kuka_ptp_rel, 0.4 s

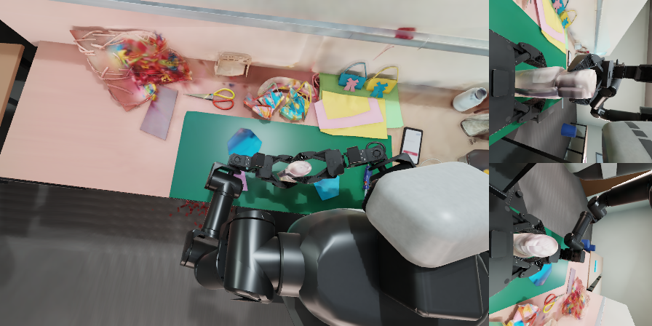R joints 3 -22 28 -130 10 28 75, 234 85 197, -17 89 -43, 98 20 5, 51. L joints 16 23 -7 -98 7 -15 -81, 236 47 107, -9 -98 -19, -100 9 -2, 68. Camera 87 246 975, 20 1 -98, 7 -100 0

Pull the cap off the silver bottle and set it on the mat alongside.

R: PTP_REL {A1 -3.33, A2 1.83, A3 0.07, A4 0.62, A5 -1.74, A6 7.93, A7 3.31}
R: GRIP(10.0)
L: PTP_REL {A1 -0.29, A2 -0.11, A3 -0.10, A4 0.81, A5 0.03, A6 -0.56, A7 -0.07}
L: GRIP(26.8)
